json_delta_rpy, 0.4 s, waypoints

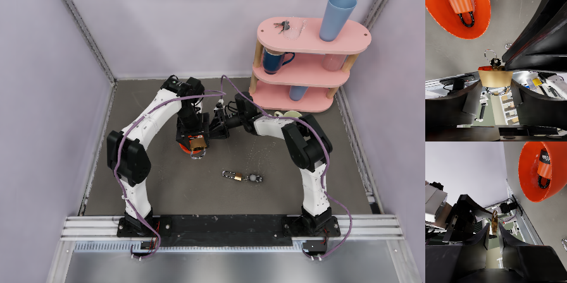R 311 72 164, -19 97 -16, -28 -21 -93, 22. L 258 98 180, -13 -23 -96, 4 -97 23, 66. Camera -162 18 949, 49 3 -87, 0 -100 -4

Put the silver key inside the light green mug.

{"right": {"position": {"x": 1.1, "y": 12.9, "z": -2.3}, "rotation": {"roll": 0.0, "pitch": -0.5, "yaw": -0.6}, "grip": 0.23}, "left": {"grip": 0.28}}
